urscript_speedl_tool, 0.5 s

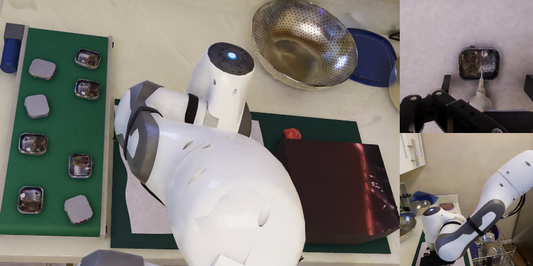R 175 845 454, -1 100 0, -9 0 100, 87. Camera 859, 21 82 53, 97 -25 0

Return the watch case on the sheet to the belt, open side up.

speedl(in_tool([0.019, -0.002, 0.001, 0.00, 0.00, 0.01]), a=5)
rq_move(0)
